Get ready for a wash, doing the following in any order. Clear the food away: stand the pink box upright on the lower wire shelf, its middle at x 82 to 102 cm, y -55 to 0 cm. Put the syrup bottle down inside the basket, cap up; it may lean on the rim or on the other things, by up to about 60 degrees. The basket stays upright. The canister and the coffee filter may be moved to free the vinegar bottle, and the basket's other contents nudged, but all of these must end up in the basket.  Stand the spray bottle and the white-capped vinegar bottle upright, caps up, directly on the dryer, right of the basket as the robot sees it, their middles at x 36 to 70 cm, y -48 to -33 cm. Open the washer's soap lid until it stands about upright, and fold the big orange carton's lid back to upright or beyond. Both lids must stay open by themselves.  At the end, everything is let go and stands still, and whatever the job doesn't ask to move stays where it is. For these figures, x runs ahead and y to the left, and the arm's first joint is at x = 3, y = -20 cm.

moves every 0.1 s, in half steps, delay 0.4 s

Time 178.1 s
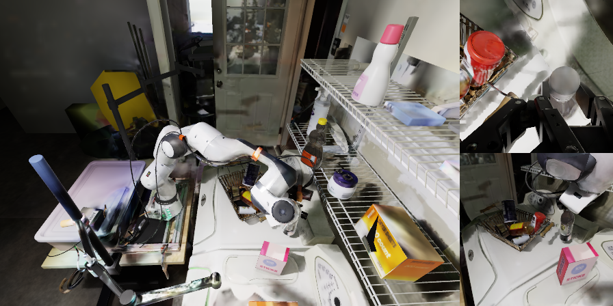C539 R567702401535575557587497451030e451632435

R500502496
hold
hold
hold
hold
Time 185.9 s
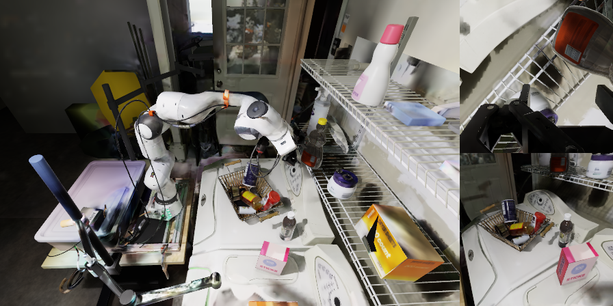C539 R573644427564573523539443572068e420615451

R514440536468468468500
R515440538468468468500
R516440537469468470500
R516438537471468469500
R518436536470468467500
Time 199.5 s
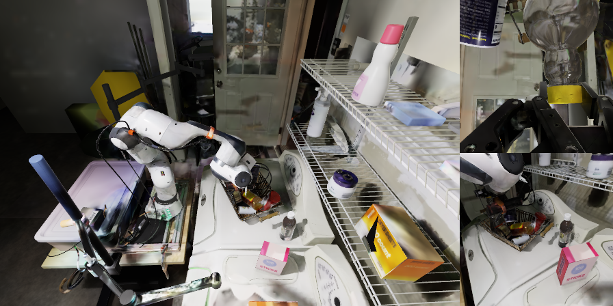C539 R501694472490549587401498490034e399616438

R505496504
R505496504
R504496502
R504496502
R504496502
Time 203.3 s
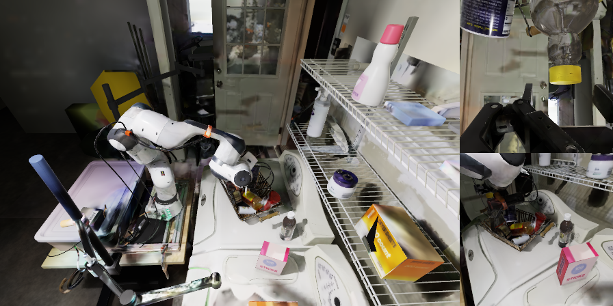C539 R504687468495549587400500495067e396616437

R513494435497538507500
R512500452499530506500
R508500445499532506500
R510500437497538507500
R508502452499530506500
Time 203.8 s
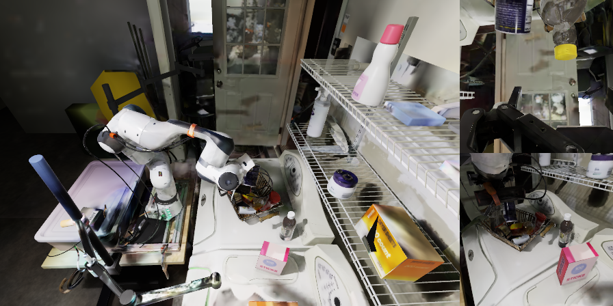C539 R506677451513550586401497517084e388618436

R506500446499532506500
R508500438499538506500
R508504452499530506500
R508502445499532506500
R510502437497538507500
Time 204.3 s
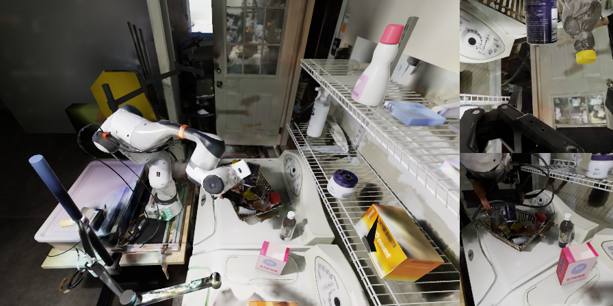C539 R509675438530553579408495539084e382619437

R508504452499528506500
R506508446497532507500
R510510437497538507500
R514518425495546508500
R513524420495548508500
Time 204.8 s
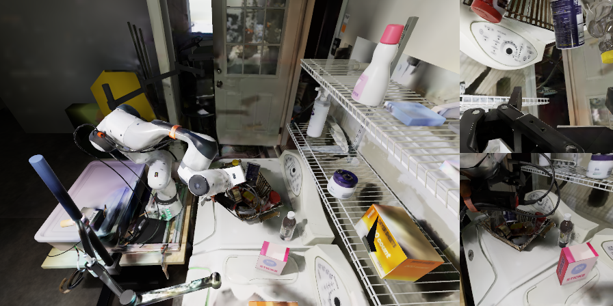C539 R511674427544555570418493557084e379620439

R512534421496548509500
R511542424496550509500
R511554427496550509500
R511562427496550509500
R510572430496550509500
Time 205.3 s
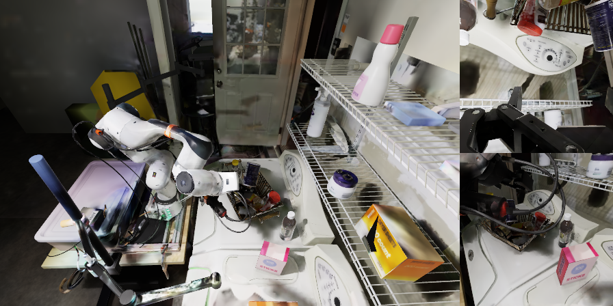C539 R514674411561559552439493579084e376620443

R512578429498550511500
R509566451501536509500
R511570450501536509500
R514574444498540508500
R512564455500532507500
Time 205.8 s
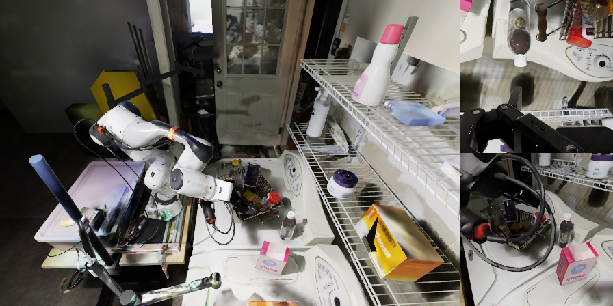C539 R517680395572563527469495595084e376619447

R511572450499534510500
R511574443499538510500
R508566452501532509500
R509568454501530509500
R507566455501530509500
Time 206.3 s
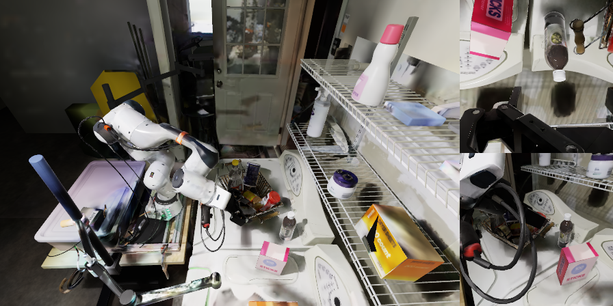C539 R518688385575566508492496600084e381617448

R507564455498530508500
R506558465500524507500
R508556471500520507500
R507550477500518507500
R508544479502516506500
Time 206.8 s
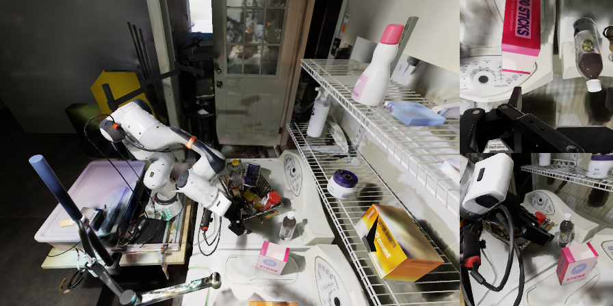C539 R520695376573567492513498599084e388615448

R510540482502514506500
R508538483502512506500
R510536482500512504500
R512536481500512504500
R511532484500510504500
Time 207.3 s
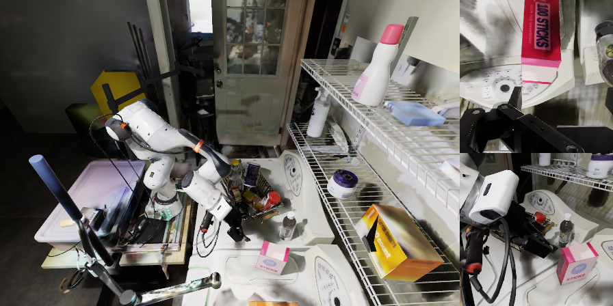C539 R520700371570569483525499597084e395614448

R511530488500506504500
R509526492
R508522495
R506522494
R506520494
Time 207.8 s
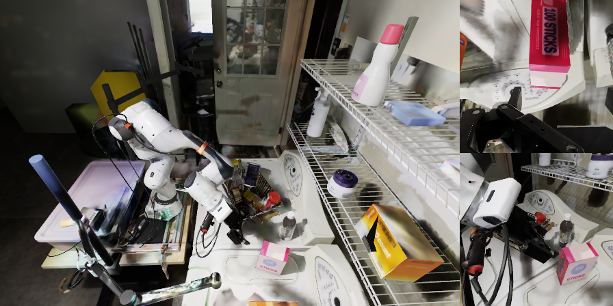C539 R520703369569569478530500595084e398614447

R506520494
R506514494
R501508494
R500502496
hold
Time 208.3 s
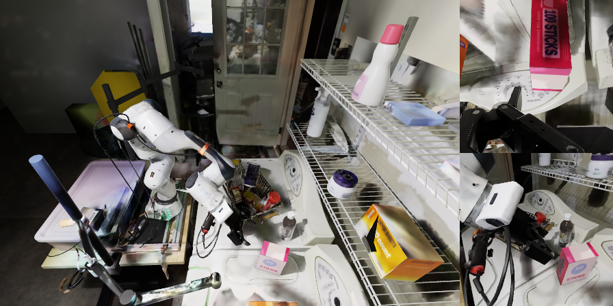C539 R521705368568570478532499595084e400614447

R498496501
R498496504
R498498504
R499498506
R499498506
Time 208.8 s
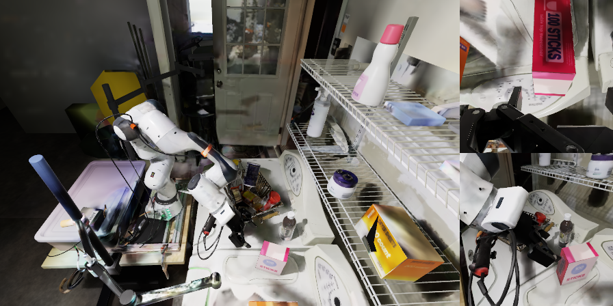C539 R522706367567571477532500595084e403614446

R498498504
R498498504
R498498504
R518518495
R539540490
R539538487
R552550474
R562556468496502505500
R561556466496500505500
R561556466497500507500
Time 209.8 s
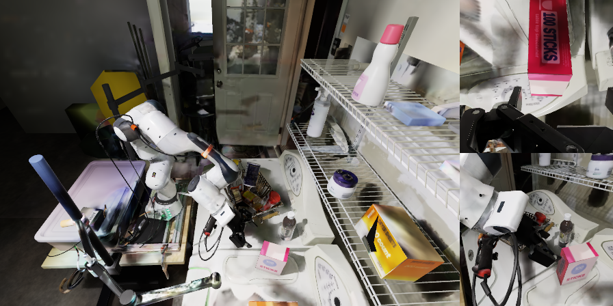C539 R523708368569570479532498595084e405614445

R557550466497500507500
R551546468
R544540472
R536534475
R530530476
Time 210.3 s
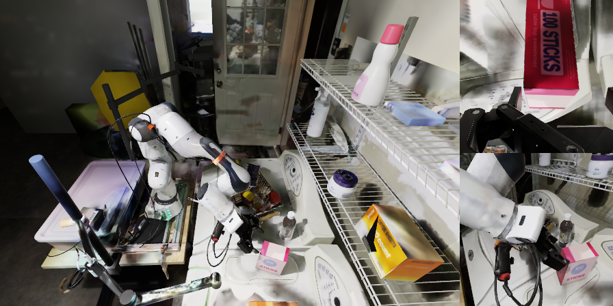C539 R530715366568570479532498595084e418615445

R524528478
R522526479
R519526478
R518526479
R516524480
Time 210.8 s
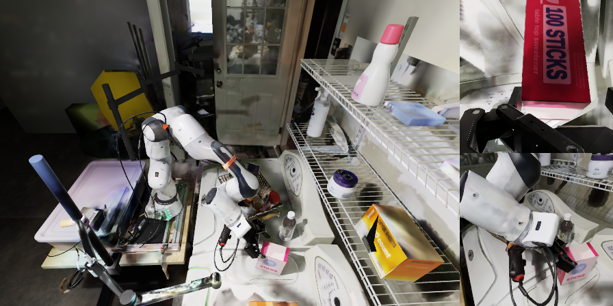C539 R537721364567571478532499595084e430618447

R510520482501500502493
R508518483500500500493
R505514485500500500494
R506514487
R504512488
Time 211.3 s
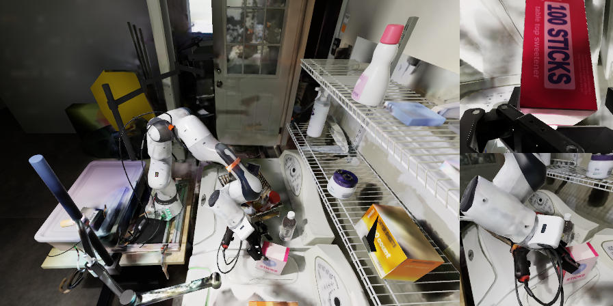C539 R540723363567571477532500595084e435620448

R505512490
R503510493
R503506498
R503502501
hold
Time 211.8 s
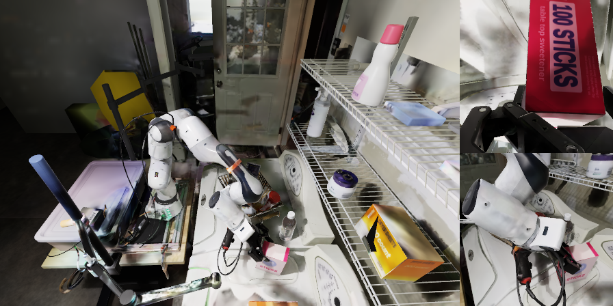C539 R540724362567570477532500595077e436621448

R499496503500500500460
R498496501500500500460
R498498501500500500460
R497498502500500500460
R497500502501500502460
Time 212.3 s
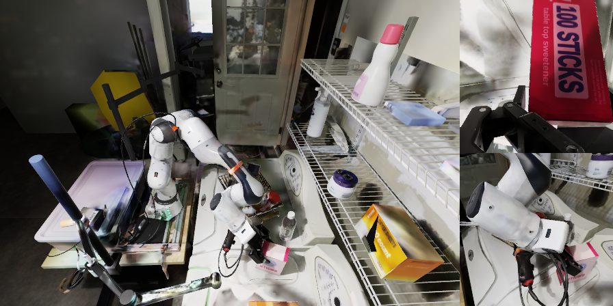C539 R541726361567571477532500595077e438622447

R495500503501500502460
R495500503501500502460
R495500503
R495500503
R495502503
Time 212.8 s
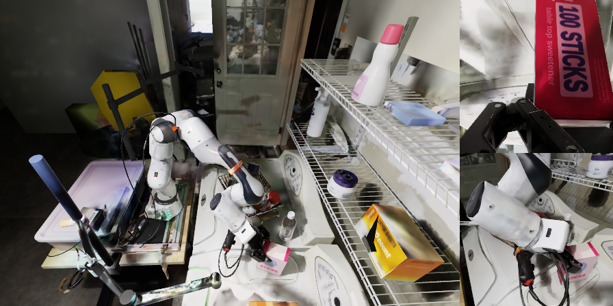C539 R541725361567571477532500595059e438622447

R495502503
R495502503
R495502503
R495502503
R497500502
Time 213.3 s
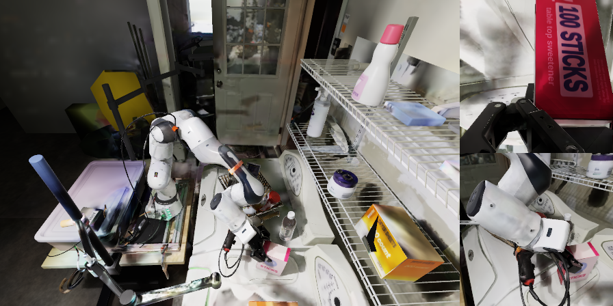C539 R541725361567571477532500595058e438621447

hold
R498470501
R498438501
R500404500
R503378501
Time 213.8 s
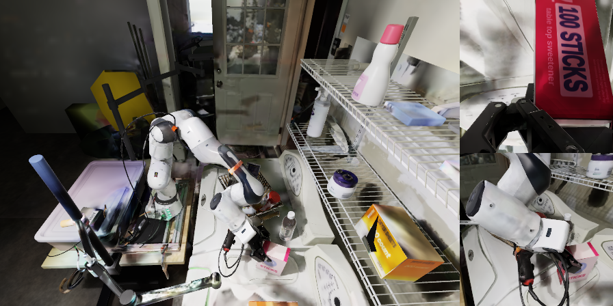C539 R541725361567571478532500595058e437621447

R503368505500502493490
R501366509502502492490
R503368524502500492490
R508370535501498494490
R521376563501494494490
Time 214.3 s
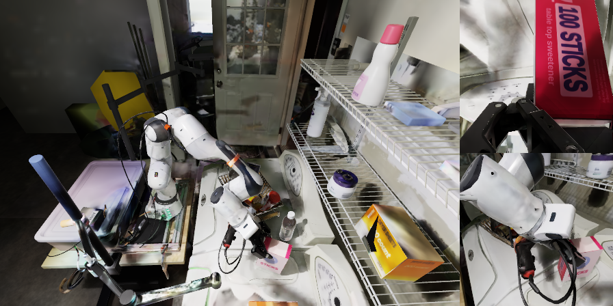C539 R541717360565573478531501595058e432619447

R531382587504490495490
R540390607505486497490
R542396615506486498490
R542400615504484500490
R545400611503486501490
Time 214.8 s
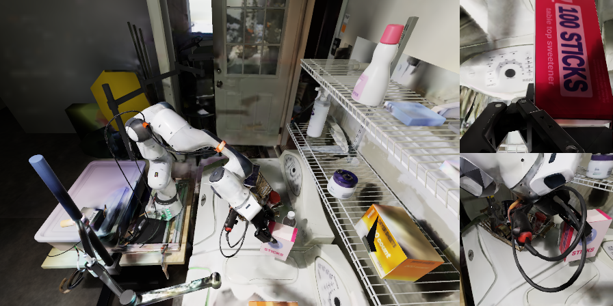C539 R542694364566572477530502595058e415615445

R546400606503486501490
R548400602502486503490
R551400603502486503490
R554400601502486503490
R557400601502486503490
